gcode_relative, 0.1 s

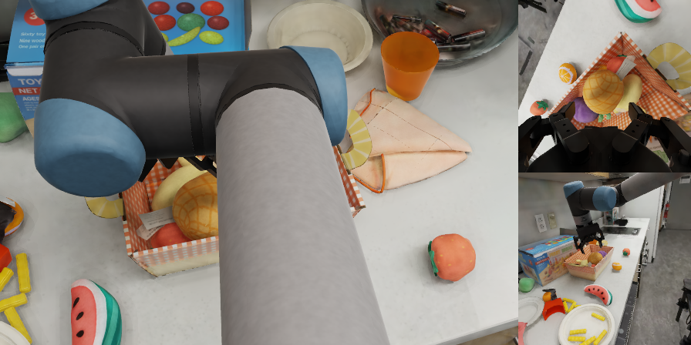R 590 -63 143, -4 -27 -96, 76 61 -21, 85. Camera 154 1 775, 55 -16 -82, -29 -96 0

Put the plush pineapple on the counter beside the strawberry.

G91 G1 X0.3 Y-1.8 Z-6.5 A0.4 B-0.1 C0.3 S84.6
